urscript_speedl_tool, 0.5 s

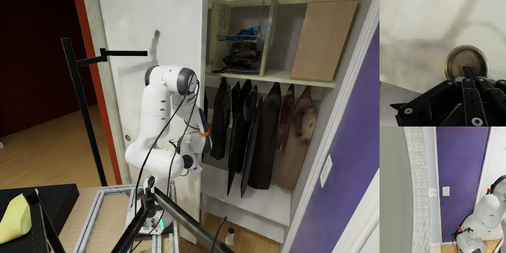R 19 757 1044, 10 55 83, 17 -83 53, 0. Camera 747, 0 44 90, 100 0 0

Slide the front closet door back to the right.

speedl(in_tool([-0.122, -0.011, -0.038, -0.02, -0.15, 0.05]), a=5)
rq_move(255)
